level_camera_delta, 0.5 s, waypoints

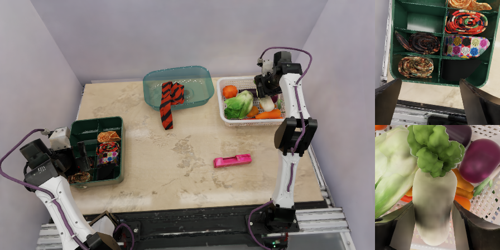R 348 829 646, -9 90 42, 96 -2 27, 50. L -417 770 292, -14 78 61, 97 -1 23, 86. Camera 961, -1 86 51, 100 1 0

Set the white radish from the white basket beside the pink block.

R450460450501470497485 L500501500501500501500
